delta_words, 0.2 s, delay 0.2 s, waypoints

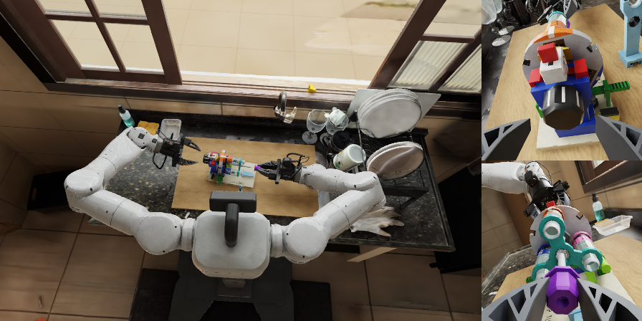R 97 1102 542, -98 0 18, 17 35 92, 22. L -183 1064 587, 86 50 -3, -17 25 -95, 62. Camera 1209, 1 88 47, 100 -1 0

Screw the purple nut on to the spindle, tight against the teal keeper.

R left 5 down 1 near 1 tipnear 1 tipleft 2 close 22 L right 1 down 4 tipaway 0 open 1
